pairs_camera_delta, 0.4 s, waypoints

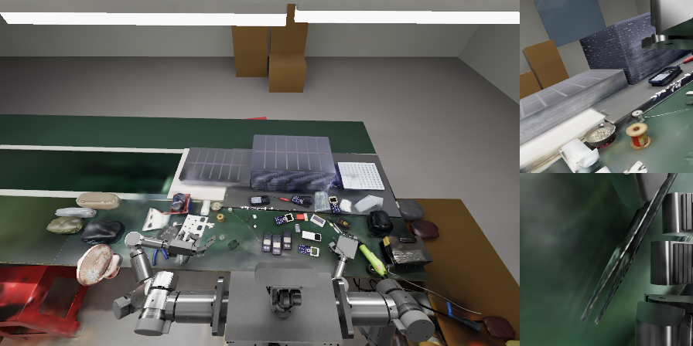R 480 422 1227, 15 46 88, -83 54 -15, 5, tips -60 -82 121, -61 -97 122, -33 -101 107, -6 -90 64. L -355 331 1145, 2 -52 85, 100 0 -2, 129, tips -62 47 147, -95 192 126, -74 219 119, -11 105 32. Camera 1220, -1 -62 -78

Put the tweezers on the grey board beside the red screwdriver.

R: position x=+0 y=-6 z=-8 rotation rx=+0.2 ry=-0.2 rz=+0.3 grip=-1 thumb thumb_x=+0 thumb_y=+0 thumb_z=+0 index index_x=+0 index_y=+0 index_z=+0 ring ring_x=+0 ring_y=+0 ring_z=+0 | L: position x=+0 y=+0 z=+0 thumb thumb_x=+0 thumb_y=+0 thumb_z=+0
